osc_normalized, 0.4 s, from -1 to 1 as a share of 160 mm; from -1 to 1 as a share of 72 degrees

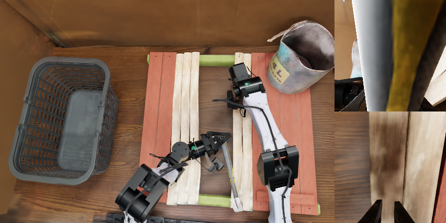R 472 -128 79, 10 -1 -100, -2 -100 0, 12. L 324 -75 146, 39 -92 -4, -11 0 -99, 38. Camera 156 7 1128, 26 13 -96, 4 -99 -13

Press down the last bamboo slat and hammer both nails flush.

[-0.002, -0.001, -0.071, -0.002, 0.000, -0.001, 0.77, 0.004, 0.001, 0.001, 0.001, 0.000, 0.002, 1.00]
